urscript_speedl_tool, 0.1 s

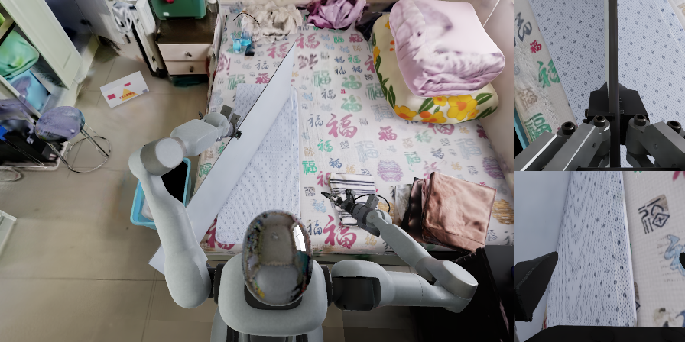R 324 1287 579, -54 56 62, 65 75 -11, 98. L -101 1098 819, 24 85 47, 89 0 -45, 5. Camera 1620, -1 87 49, 100 1 0

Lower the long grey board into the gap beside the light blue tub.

speedl(in_tool([0.000, 0.000, 0.000, 0.00, 0.00, 0.00]), a=5) # right
rq_move(2) # right
speedl(in_tool([0.006, -0.001, -0.019, 0.00, 0.00, 0.00]), a=5) # left
rq_move(255) # left
